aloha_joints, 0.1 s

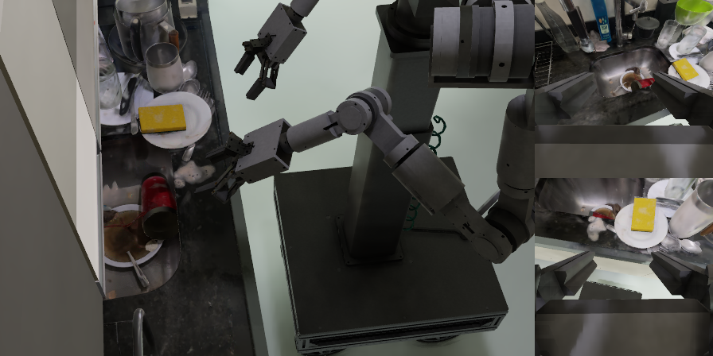R joints 105 -100 -128 -101 -18 86 44, 403 -83 306, 56 13 -82, 21 -98 -1, 74. L joints 97 96 -54 -118 32 67 -35, 510 243 402, 73 -23 -65, -30 -95 -1, 74. Torso joints 235. Base. Camera 485 1013 1429, -7 -59 -81, -99 12 0
[1.685, 1.667, -0.937, -2.054, 0.550, 1.177, -0.618, 0.99, 1.838, -1.739, -2.234, -1.764, -0.314, 1.505, 0.767, 1.00, 0.235, 0.000, 0.000, 0.000]

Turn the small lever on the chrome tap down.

[1.685, 1.667, -0.937, -2.054, 0.550, 1.177, -0.618, 0.99, 1.839, -1.739, -2.234, -1.764, -0.314, 1.505, 0.767, 0.99, 0.235, 0.010, -0.003, 0.000]
